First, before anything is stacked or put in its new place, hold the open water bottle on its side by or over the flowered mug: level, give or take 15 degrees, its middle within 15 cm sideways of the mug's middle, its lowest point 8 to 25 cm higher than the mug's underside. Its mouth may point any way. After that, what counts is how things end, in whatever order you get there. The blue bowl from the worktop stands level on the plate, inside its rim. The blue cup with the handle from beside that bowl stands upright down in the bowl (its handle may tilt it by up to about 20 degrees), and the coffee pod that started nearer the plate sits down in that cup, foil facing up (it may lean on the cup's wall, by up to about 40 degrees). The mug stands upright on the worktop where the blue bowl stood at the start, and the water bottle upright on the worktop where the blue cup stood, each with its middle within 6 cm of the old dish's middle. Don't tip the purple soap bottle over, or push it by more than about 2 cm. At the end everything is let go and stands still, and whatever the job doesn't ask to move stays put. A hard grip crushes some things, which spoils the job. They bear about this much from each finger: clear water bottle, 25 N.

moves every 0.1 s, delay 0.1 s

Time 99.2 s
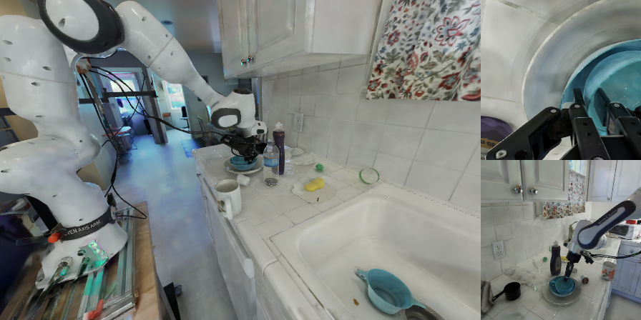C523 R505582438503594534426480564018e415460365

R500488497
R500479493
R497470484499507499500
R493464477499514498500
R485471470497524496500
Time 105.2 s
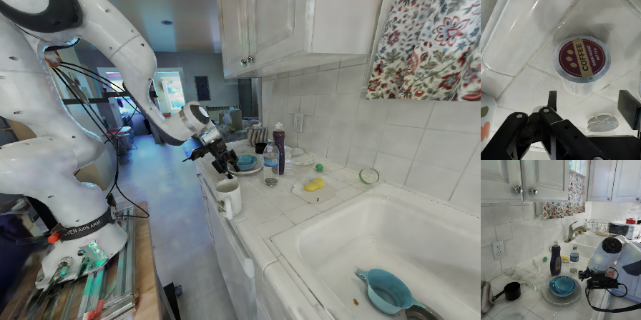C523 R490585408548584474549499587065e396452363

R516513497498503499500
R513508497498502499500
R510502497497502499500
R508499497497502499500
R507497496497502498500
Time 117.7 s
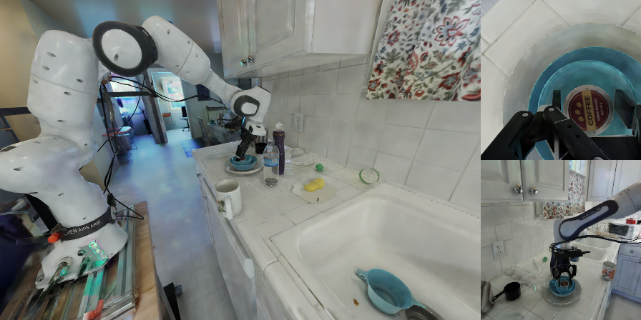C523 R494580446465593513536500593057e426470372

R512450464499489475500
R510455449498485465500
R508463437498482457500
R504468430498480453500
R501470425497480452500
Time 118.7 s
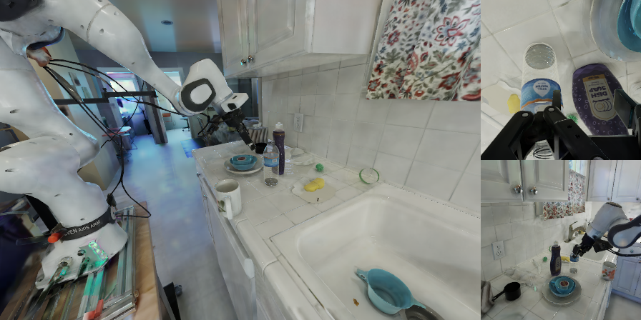C523 R510553410551585513488492599057e385449359

R493479460498487471500
R493484474499490479500
R492488488499493487500
R493490496500495492500
R493491500500497495500
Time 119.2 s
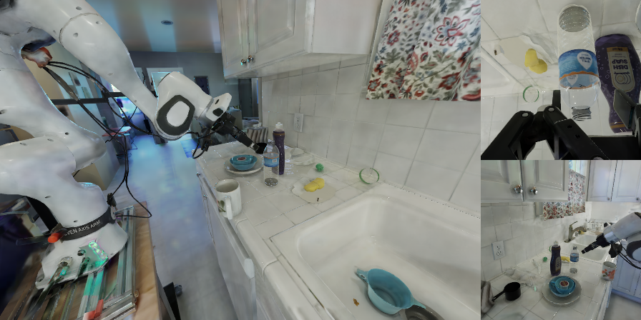C523 R511548396571567520474499597057e379449359

R494492501500498496500
R494492500500499496500
R494493500500499496500
R495494499500499497500
R496496498
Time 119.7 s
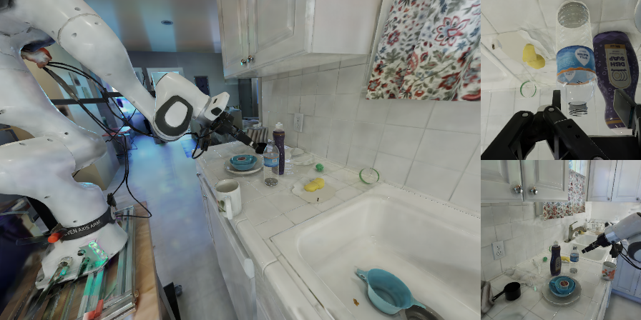C523 R510547397573565521472500596057e378449359

R498498498
hold
hold
hold
R502500500
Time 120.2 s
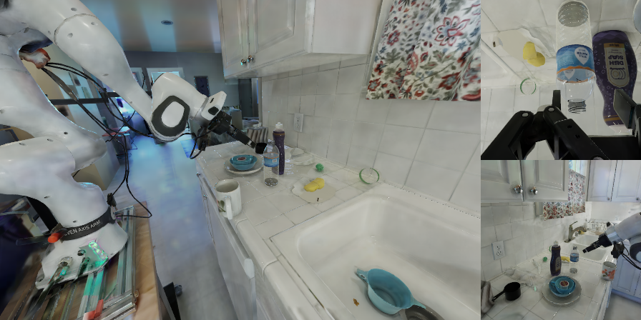C523 R509546397573565521472501596057e376449359

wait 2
R501501502
R501501502
R501501502
R501501502
R510508504501500500531
R518515506501500500531
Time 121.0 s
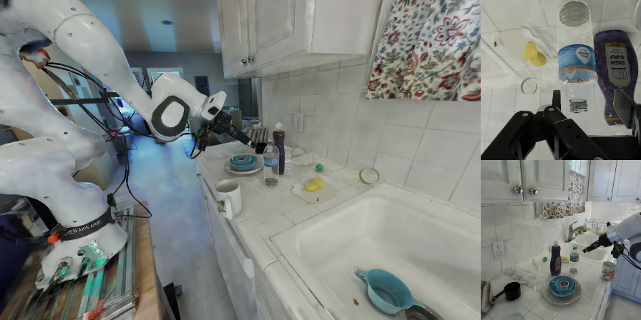C523 R509546396574564521472501596058e377449359

R533527511501500500529
R542532514501500500521
R539530514502499501512
R541530516
R543531516
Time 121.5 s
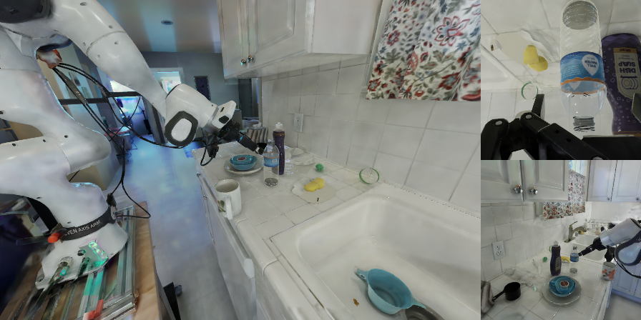C523 R517554398574565519473502596088e390451361

R540529515
R536528517
R529521514
R522515512
R516507509
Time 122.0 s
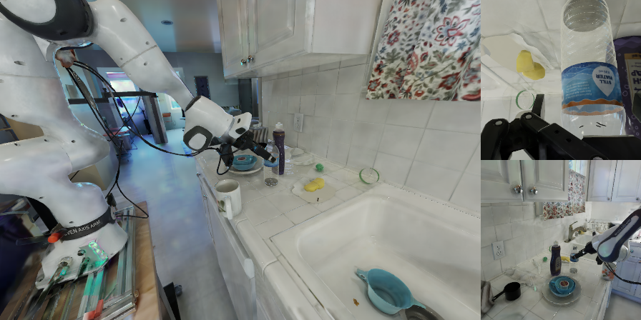C523 R528563401573565521472501596088e409456356

R510501508
R507498506
R505497506
R505497505
R504498505
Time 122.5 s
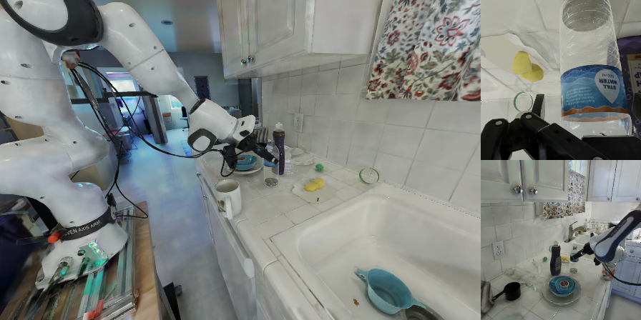C523 R530565402573565521472500596088e413458356

R504499504
R503500503
R502500501
hold
hold
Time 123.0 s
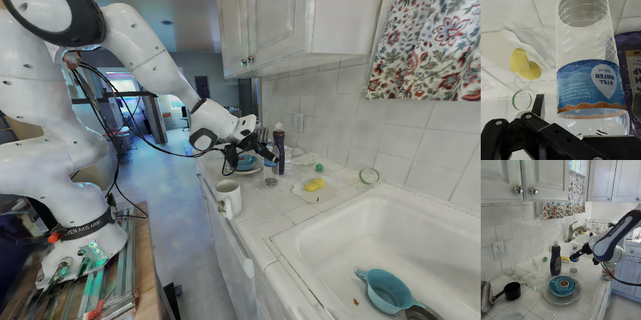C523 R531565403573565522472500596088e414458356

hold
hold
R499500500500500500471
R499500500500500500471
R499500500500500500472
R499500500500500500482
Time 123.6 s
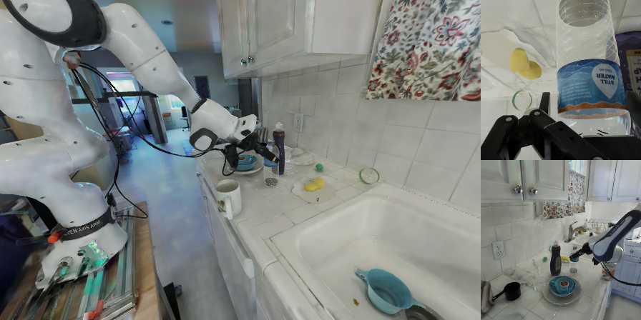C523 R531565403573565522472500596073e414458356

R499500500500500500490
hold
R499491500
R499481500
R499462500
R498446500
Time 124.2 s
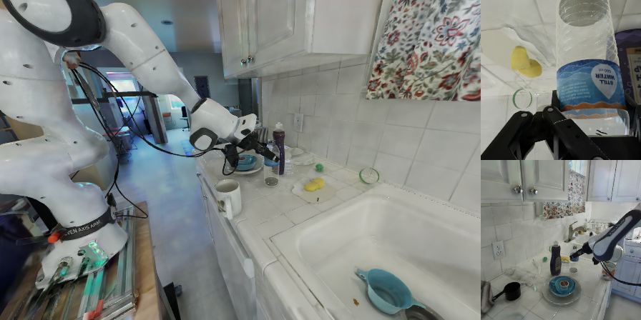C523 R531563403574564522472500596059e412458357

R492436509500498501500
R486432516500496502500
R476437532500493503500
R468444547500490503500
R462459560501488503500
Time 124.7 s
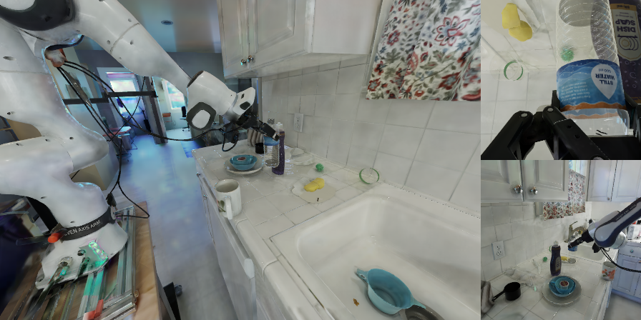C523 R531542410574563525467501594059e397452360

R461472566500486503500
R462489567499484503500
R464500566499484503500
R466510567499484503500
R468515570499484502500
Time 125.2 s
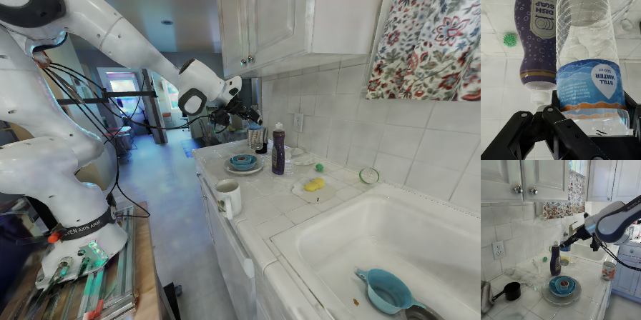C523 R516533436567563539450500587059e387450364

R470521573499484502500
R472524575499484502500
R473525577500484500500
R474526578500485500500
R475526579501486500500
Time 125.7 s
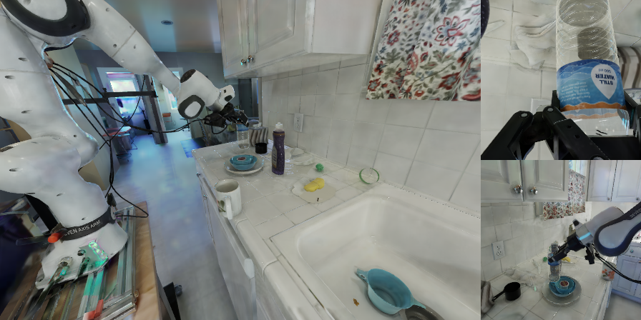C523 R502541464556565551432501573059e393452368

R475526580501486501500
R476525580501486500500
R477525579501486500500
R478525578501486500500
R479525577501486499500
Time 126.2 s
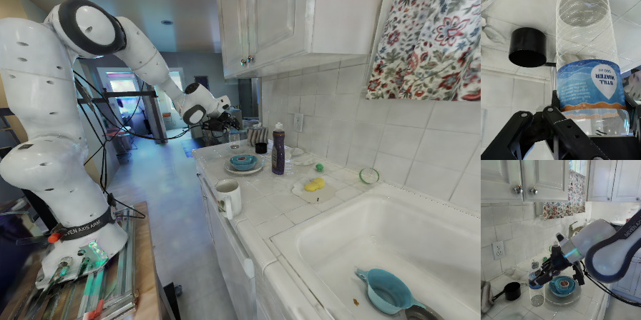C523 R488551493545565561419500559059e403459379

R487526561501489499500
R494527545501492499500
R503526526500495498500
R507522515500497498500
R507515509
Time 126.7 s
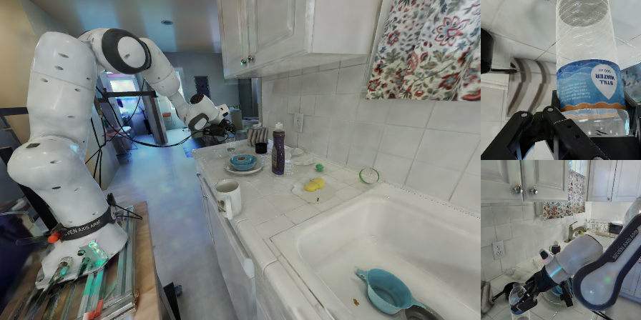C523 R482562511537565566413499549059e410467389

R505508507
R503502505
R501502504
R501502503
R501502503
